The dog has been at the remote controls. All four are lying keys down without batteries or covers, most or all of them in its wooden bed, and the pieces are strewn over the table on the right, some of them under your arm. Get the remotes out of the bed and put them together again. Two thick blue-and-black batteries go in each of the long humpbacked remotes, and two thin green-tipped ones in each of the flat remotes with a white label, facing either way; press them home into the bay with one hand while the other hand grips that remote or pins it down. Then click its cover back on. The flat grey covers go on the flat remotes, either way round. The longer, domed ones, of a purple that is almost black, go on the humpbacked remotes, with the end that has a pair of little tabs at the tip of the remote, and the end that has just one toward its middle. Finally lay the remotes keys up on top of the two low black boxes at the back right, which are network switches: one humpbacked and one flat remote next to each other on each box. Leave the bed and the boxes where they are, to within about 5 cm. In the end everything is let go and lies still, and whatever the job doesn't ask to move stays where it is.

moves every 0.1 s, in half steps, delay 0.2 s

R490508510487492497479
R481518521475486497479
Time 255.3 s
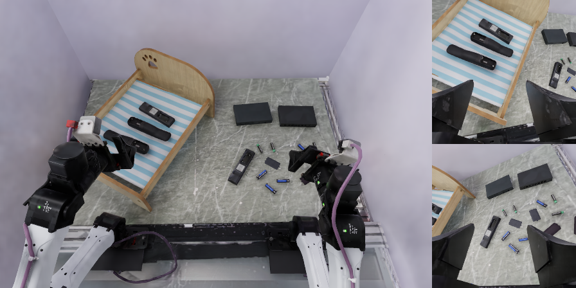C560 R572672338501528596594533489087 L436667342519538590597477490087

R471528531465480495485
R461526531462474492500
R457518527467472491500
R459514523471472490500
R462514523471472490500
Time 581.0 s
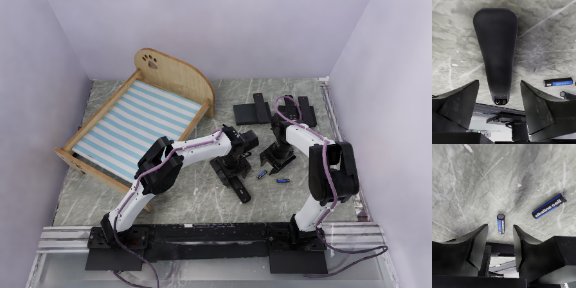C560 R557734355500600501563500422041 L524737342504600502586496552069

L498506501499498506500
L499508498499498506500
L497508500499498506500
L497508500
L499504498
hold
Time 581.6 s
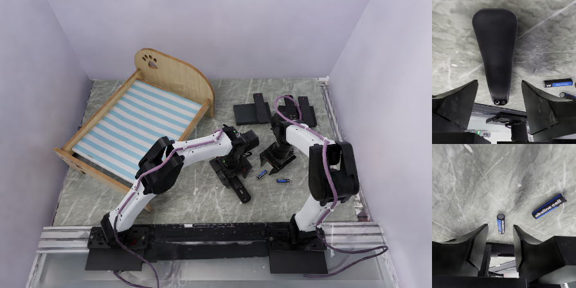C560 R557734355500600501563500422041 L524737342503600501585497552072

hold
L488496520491500495500
L477494539483500488500
L474494544479500486500
L470500552477502485500
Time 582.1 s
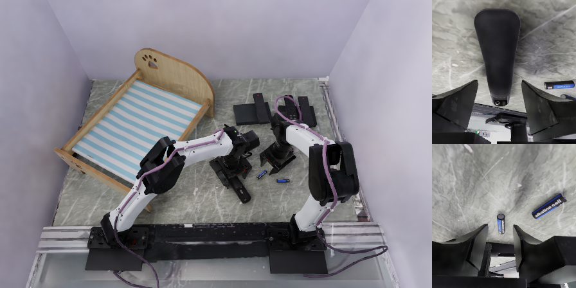C560 R557734355500600501563500422041 L524737342502600499585498553072

L473504543479504486500
L483506527479508486500
L487506516482508487500
L490502513484508487500
L488500514487506487500
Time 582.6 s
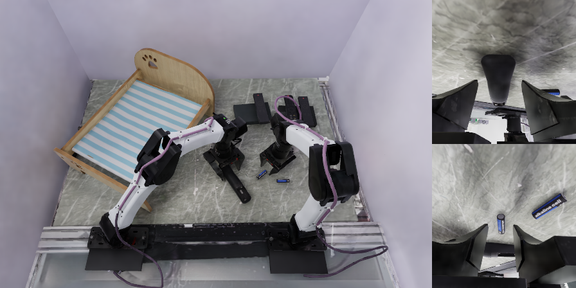C560 R557734355500600501563500422041 L519738351508599489583499555072

L490500516488506489500
L491506515491504492500
L495512509494504492500
L495508504495504494500
L497504503496504495500
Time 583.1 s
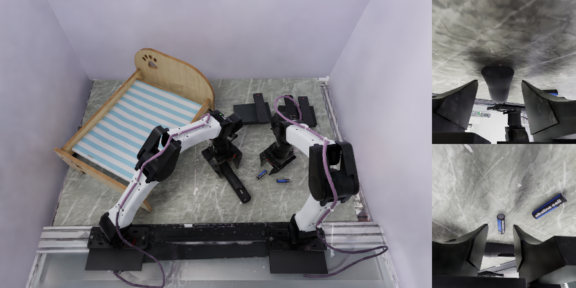C560 R557734355500600501563500422041 L518739353512598483584499554072

L495504504496504495500
L495504504496504495500
L495502504498504494500
L497500505498502494500
L497500505
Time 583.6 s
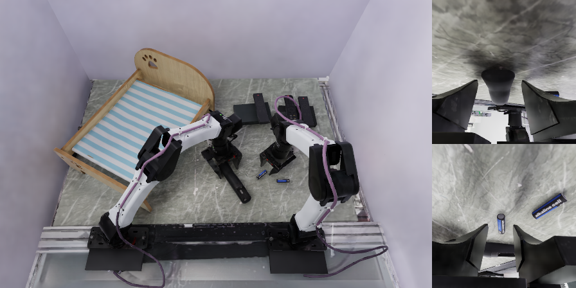C560 R557734355500600501563500422041 L518740353512598482584500554072

L497502505
L497502503
hold
hold
hold
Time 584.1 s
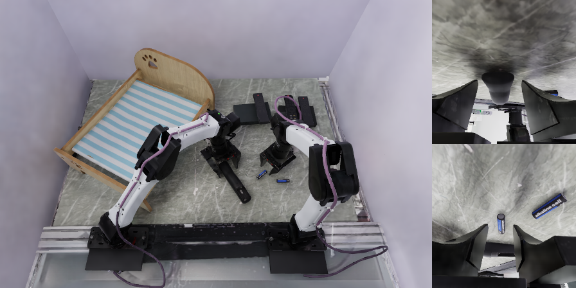C560 R557734355500600501563500422041 L517740354514597481585498553072

L503496500
L503496500
R497512500 L502496499500500500460
R496524501500498500500 L502496499500500500460
R497530500 L502496499500500500460
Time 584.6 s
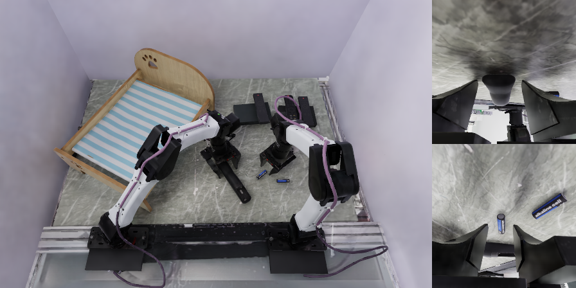C560 R557734355500600501563500422041 L517741354514597480585498553072

R496538495 L502496499500500500460
R497536493 L502496499500500500460
R498530494 L502496499500500500460
R498526491496498498500 L502496499
R500524487495498497500 L502496499
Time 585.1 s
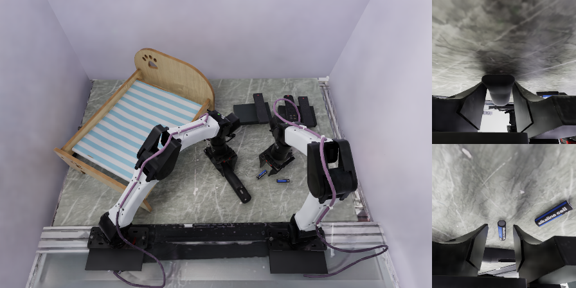C560 R557738356500600501563501422041 L517741354514597480585498553041

R500520487495498497500 L502496499
R500516487 L500496500
R500512487 L500496500
R500512487 L500496500
R500512487496498498460 L500496500
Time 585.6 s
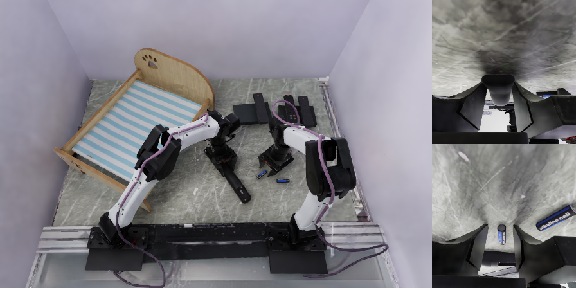C560 R557740356500600500563500422041 L517741354514597480585498553041

R500510487496498498460 L500496500
R498510494499500498473 L501496502
R497510497500500500487 L501496502
R497510497500500500487 L501496502
R497510497500500500487 L503496503
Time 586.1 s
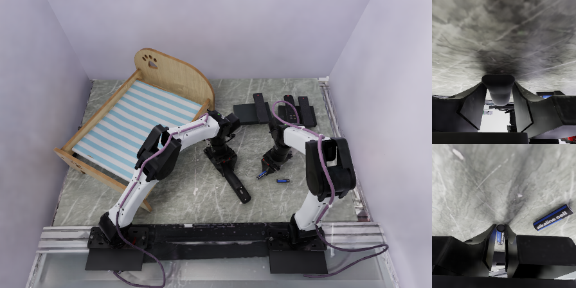C560 R557740355501600499564499423014 L517741353514597480585499553041

R497480500 L504496502
R496450501 L503496503
R495432504501500502490
R483420504508484501490
R473414504514470502490
R463424496517456502490
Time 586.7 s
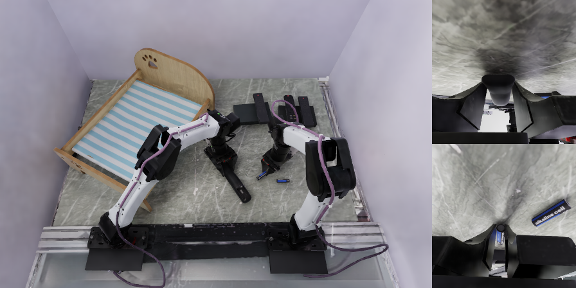C560 R557738354501600498565497424014 L517740354514597480585498553041

R464434490517450499490
R467444491516448497490
R470448491517448496490
R471452490517446496490
R472454491519446498490
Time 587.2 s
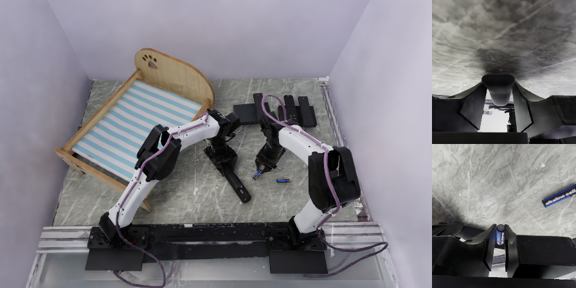C560 R549729352500600505582503443014 L517740354514597480585498553041

R473456489520446497490
R473460489520446497490
R473466483520446497490
R475472482520446497490
R476476483520446497490
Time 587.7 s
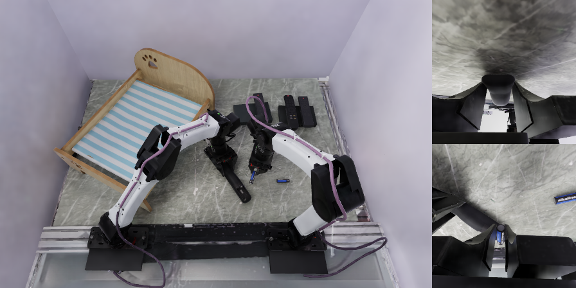C560 R541724348498599514596506474014 L517740354514597480585498553041

R474478487522446498490
R471478490524446498490
R471480490524446498490
R471482490526446500490
R470484491526448500490
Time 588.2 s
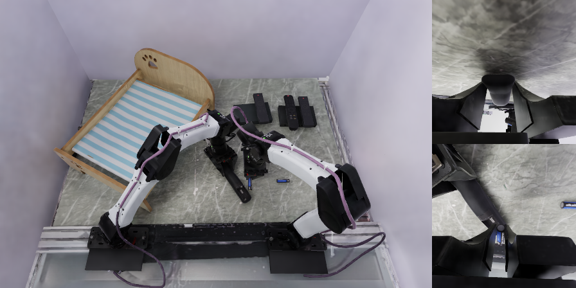C560 R536723342494598520600505508014 L517740354514597480585498553041

R472490491526450500490
R473492496524454501490
R478494502522462502490
R483496511519476505490
R488498517517488505490
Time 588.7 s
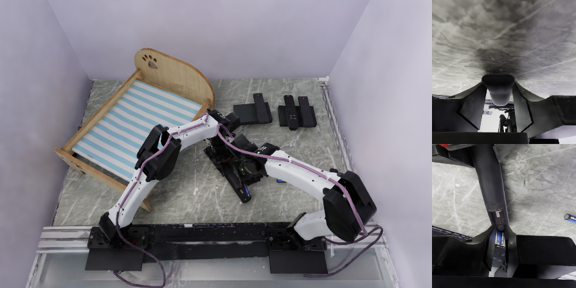C560 R531724336488596525592501539014 L517740354514597480585498553041

R489498519512494506490
R492500519512498506490
R491502518511498507490
R493502516509498505490
R493496516509498505490
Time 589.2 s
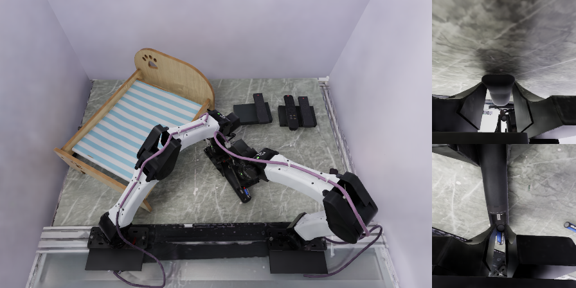C560 R530726336486595527589499546014 L517740354514597480585498553041

R491490518509500505490
R491490515508500504490
R493490513507500502490
R494490512507500502490
R494490512505500503490
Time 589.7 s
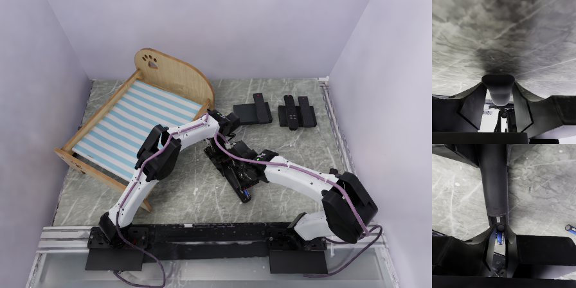C560 R530727336486595529588499547014 L517740354514597480585498553041

R495490509505500503490
R493490508
R495492507
R497492505
R498492504
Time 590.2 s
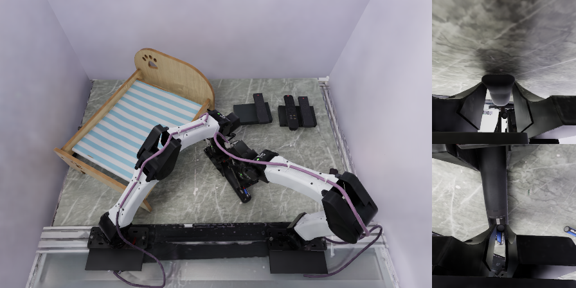C560 R530727337485594530588499547014 L517740354514597480585498553041

R497492503
R497494503
R497496503
hold
hold
hold
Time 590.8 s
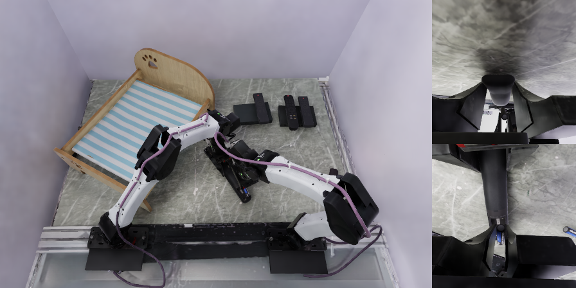C560 R529727337484594531588499547014 L517740354514597480585498553041

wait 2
R498510504
R497522505
R501526502
R506532495
R513534484
R521536475493498495490
R525536470493498495490
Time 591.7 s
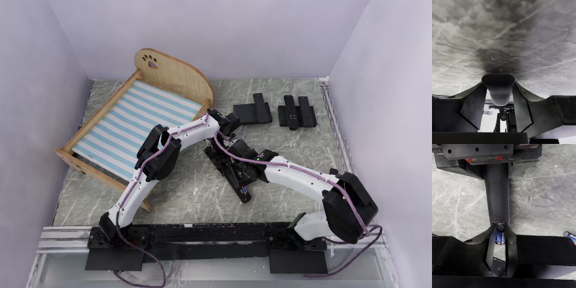C560 R527726339482592534588500547014 L517740354514597480585498553041

R523530468493498495490
R519526472
R515524477
R514524479
R513524482
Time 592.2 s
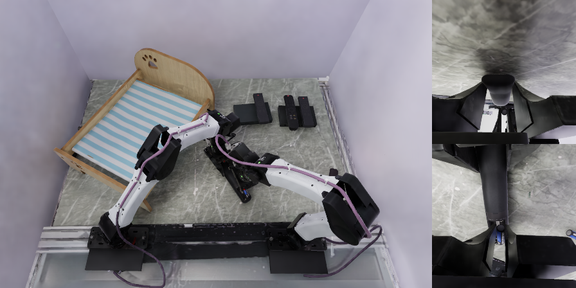C560 R529729337483593532588500547014 L517740354514597480585498553041

R513522482495500497514
R514520479495500497506
R515520480495500497505
R515520480
R512518483
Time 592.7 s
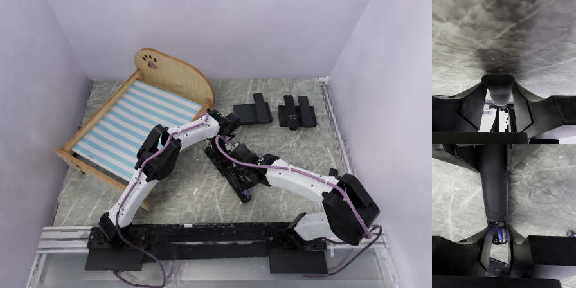C560 R529730337483593533588500547021 L517740354514597480585498553041

R505510491
R501504494
R495480504
R492460509
R487460513504496502500
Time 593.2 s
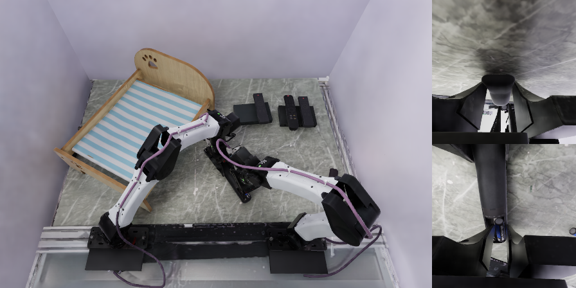C560 R531732334484594531588499547020 L517740354514597480585498553041

R480462516507490505500
R482474512507488505500
R486482508504490502500
R486484508504492502500
R488484510503494503500
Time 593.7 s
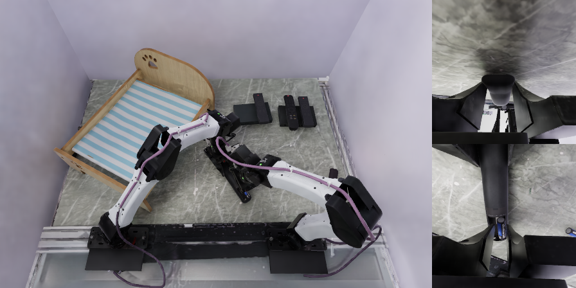C560 R530729335483593532587499549020 L517740354514597480585498553041

R488484510
R488484510
R490484510
R492488509
R498494504
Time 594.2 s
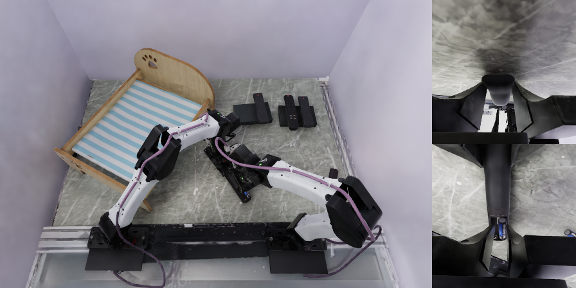C560 R530728335482593532586499551020 L517740354514597480585498553041

R503500500
R504502499
R505504496
R503502497
R503502497
R503502497
hold
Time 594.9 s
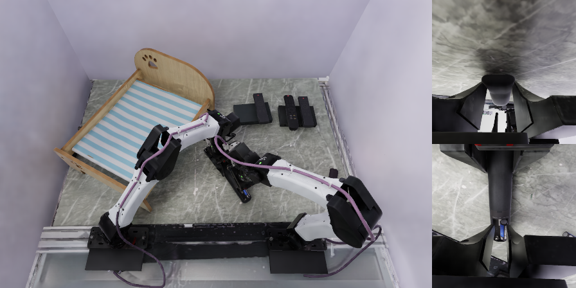C560 R528726337480592533585499552020 L517740354514597480585498553041

hold
hold
R500502500500502500489
R500502500500502500489
R500502500500500500492
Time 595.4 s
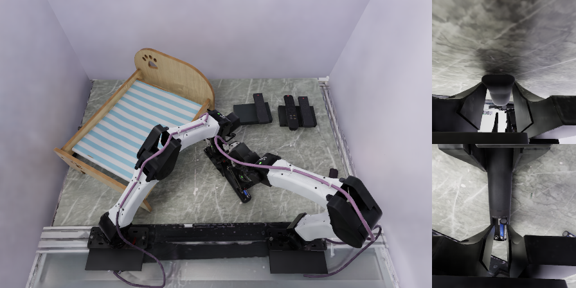C560 R528727336481592533585499552018 L517740354514597480585498553041

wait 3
R505510496
R511518494500502500500
R512522490
R516526485
R514528486499502498500
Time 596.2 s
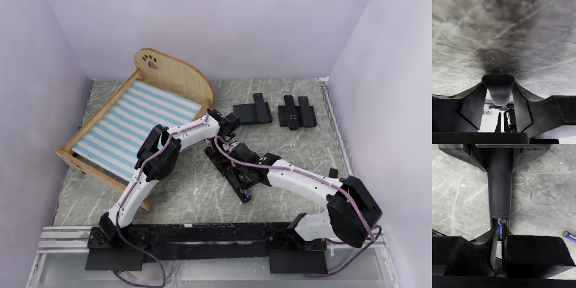C560 R529727336481592533585499552007 L517740354514597480585498553041

R511524491
R511526494499502498500
R512532493497502497500
R512536490495502494500
R515540490495502494500 L503498497
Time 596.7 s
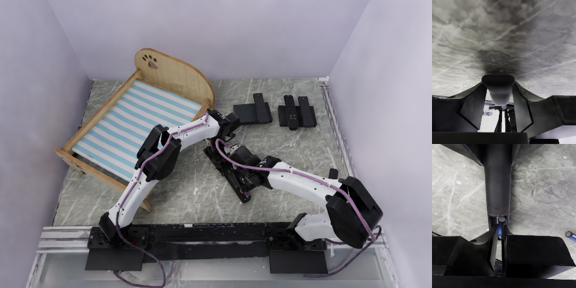C560 R530729335481593533585499552007 L517740354513597481585499553041

R515540490494502492500 L503498497
R516536487495502494500
R514530489495502494500
R515526490496502495500
R515526490496502495500
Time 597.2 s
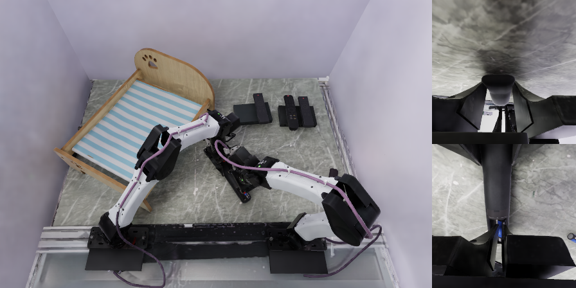C560 R530731335482593532585499552007 L517740354513597481585499553041

R514526489496502495500
R514524489496502495500
R514524489496502495500
R514524489496502495500
R514524489496502495500
R514524489496502495500
R514524489496502495500
R514524489496502495500
R515524490496502495500
R506482495497502497500
R500440500500500500500
R518432509495486494534
R531432519493474488534
R550452524489460483525 L497502505
R563474514484450480500 L495504507
R565488507481442482500 L495504507
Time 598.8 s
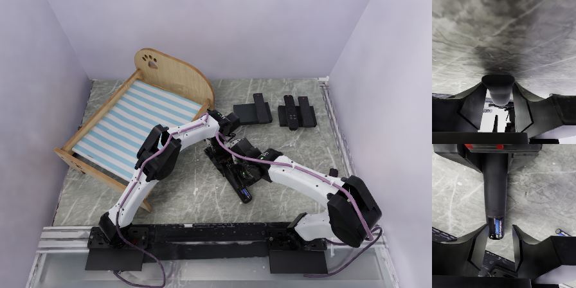C560 R531724339482594531583498555039 L518740353515597479585498553041

R563490505479438486500 L495504507
R559490506481434492500 L495502504
R556488506483432498500 L495502504
R555492505484430505500 L497502503
R555494502485430510500 L497502503
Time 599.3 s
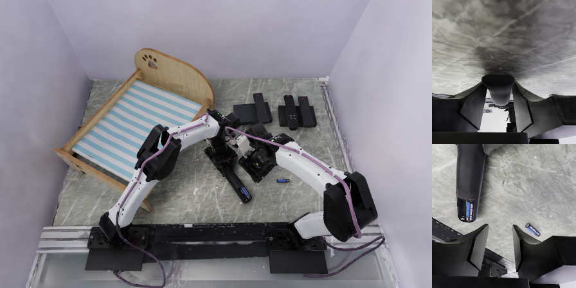C560 R544722343485597517566497575040 L518740353515597479585498553041

R554496500488430514500
R552498497492430519500
R549500494497432525500
R548502492499434531500
R544508488504436533500
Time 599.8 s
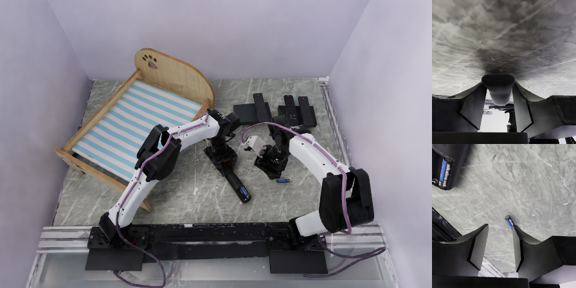C560 R556723345479598506542504591040 L517740354514597480585499553041

R540512483506436536500
R531518478510442535500
R520522471510448535500
R509524467508454532500
R495518468504464527500
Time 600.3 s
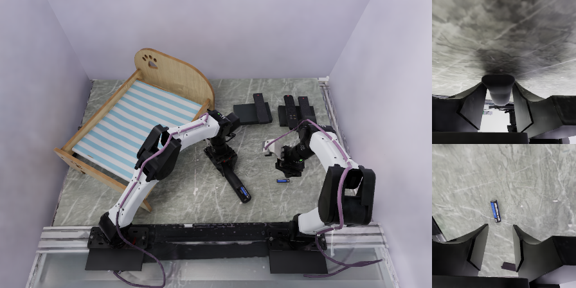C560 R571725348463593503511501599040 L517740354514597481585499553041

R483518473501474520500
R476518473498482517500
R474520474494488515500
R478522479494492512500
R481522482494496512500
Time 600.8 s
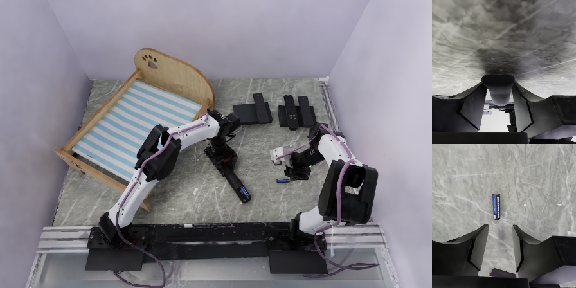C560 R575728346456590501496497600040 L517740354514597481585499553041

R482522484496496511500
R482518484496498511500
R482512484496498511500
R482506484495498509500
R482504484495498509500
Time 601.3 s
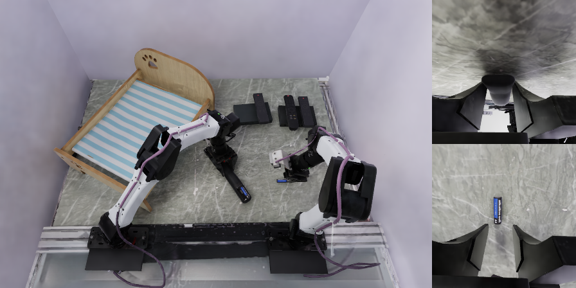C560 R574731345455589500495497600040 L517740354514597481585498553041

R481504482495498509500
R482504481493498511500
R483502483495498509500
R487500487495498507500
R491500489495498504500
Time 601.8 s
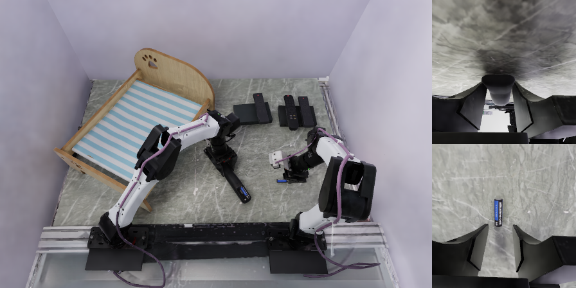C560 R573732345453588500494497600040 L517740354514597480585499553041

R494498489
R497500490
R499500493
R499500496
hold
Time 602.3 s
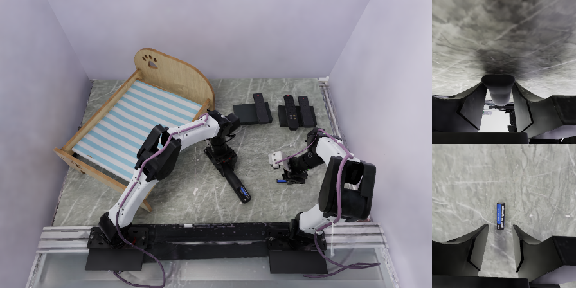C560 R572732344451587499494498600040 L517740354514597480585499553041

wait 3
R501512502500504500500
R501524502502506499500
R503532503502506499500
R504530512504506499500
R505524519507506499500
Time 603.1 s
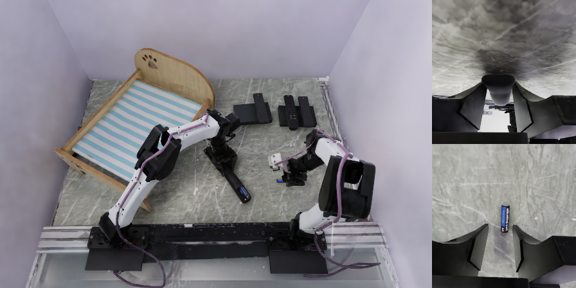C560 R572734342451587496494501600040 L517740354514597480585499553041

R506520521509504498500
R505516516506504498500
R504514512503504497500
R504512512503504497500
R504512512503504497500
